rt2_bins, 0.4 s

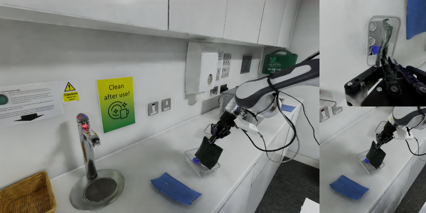R 510 41 143, 33 36 -87, 22 87 44, 7. Camera 144 650 537, 75 -59 -31, -62 -79 0

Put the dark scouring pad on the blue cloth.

0 127 157 154 75 133 139 255
